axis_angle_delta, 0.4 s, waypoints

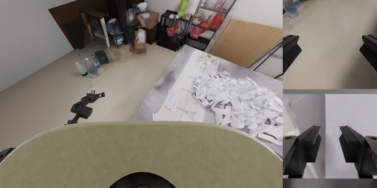R 231 -633 70, 14 -21 -97, -82 -57 0, 28. L 605 405 284, 74 1 -67, 1 -100 0, 78. Base. Camera 119 0 1046, 53 0 -85, 0 -100 0

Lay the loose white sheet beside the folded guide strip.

right position: -0.8 0.7 -1.4; rotation: 0.76 0.60 -0.22 3.3; gripper: 2.9
left position: 0.0 0.0 0.0; rotation: 0.91 -0.41 -0.02 0.1
base: 0.0 0.0 0.0
